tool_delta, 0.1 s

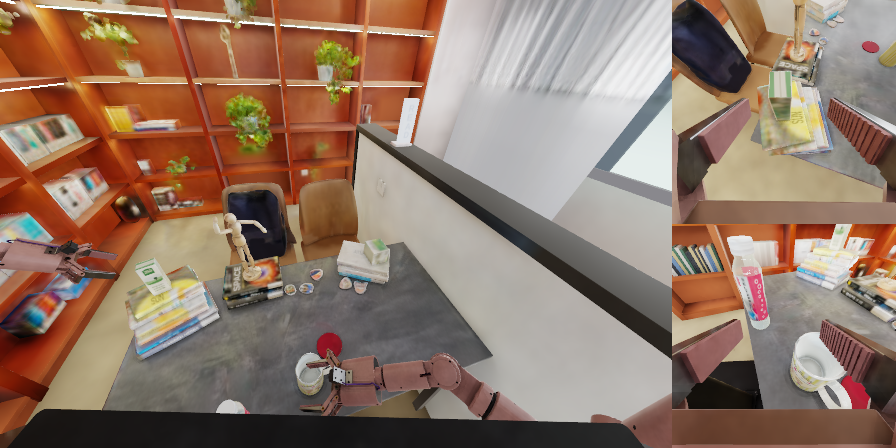R -57 643 180, -88 47 5, 6 0 100, 80. L -646 512 436, 58 71 41, 58 0 -81, 80. Base. Camera 789, 2 61 80, 100 -3 0

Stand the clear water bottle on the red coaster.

R506463520511503494501 L500500500500500500501 B500500500
